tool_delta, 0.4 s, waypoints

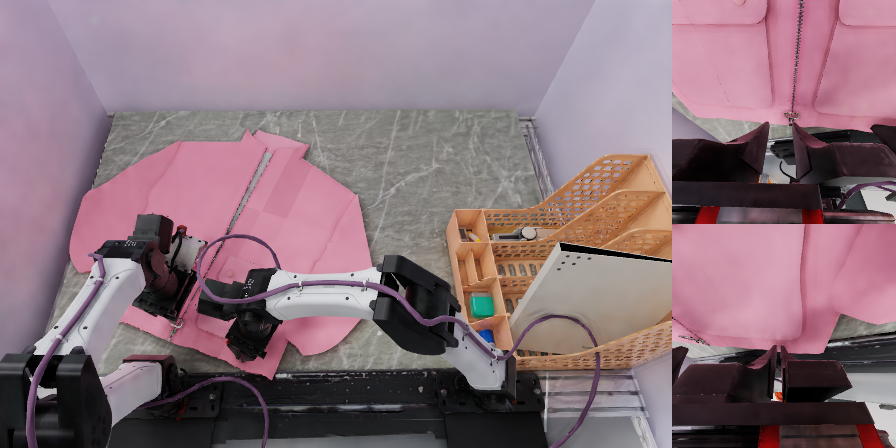R -162 909 253, -17 98 5, 89 18 -43, 7. L -317 880 323, -4 99 16, 94 9 -32, 37. Camera 937, 2 86 52, 100 -2 0

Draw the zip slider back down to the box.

R506513526494503501493 L505513503496499498499
